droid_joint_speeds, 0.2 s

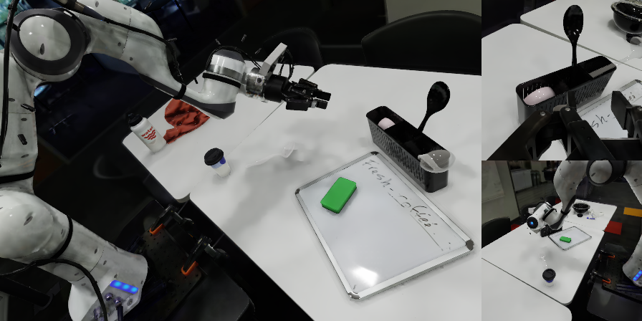R joints 14 44 -17 -101 -81 128 -53, 700 -186 234, 30 -86 -41, -91 -39 15, 42. Camera 215 -632 684, 29 73 -62, 66 -62 -42

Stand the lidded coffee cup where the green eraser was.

[0.14, -0.12, 0.06, -0.18, 0.03, -0.13, 0.11, 0.53]
